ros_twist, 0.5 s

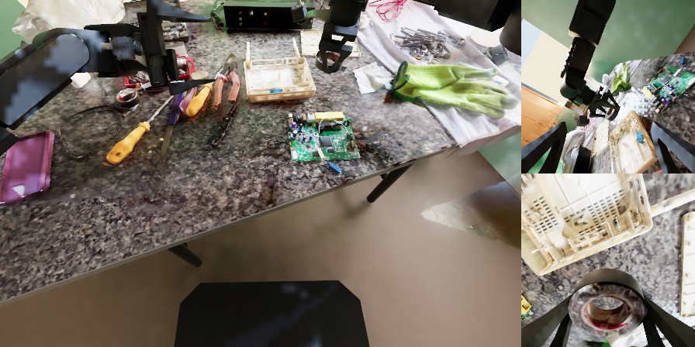R 724 -145 56, 1 2 -100, 95 -31 0, 64. L 591 112 164, -1 -100 1, -57 0 -82, 85. Base. Camera 220 27 392, 51 0 -86, -2 -100 -1

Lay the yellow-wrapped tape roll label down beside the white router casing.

right_twist: {linear: {x: 0.000, y: -0.006, z: -0.063}, angular: {x: -0.01, y: 0.01, z: -0.02}}
right_gripper: {position: 0.024}
left_twist: {linear: {x: 0.000, y: 0.001, z: 0.000}, angular: {x: 0.00, y: 0.00, z: 0.00}}
left_gripper: {position: 0.086}
cmd_vel: {linear: {x: 0.000, y: 0.000}, angular: {z: 0.000}}
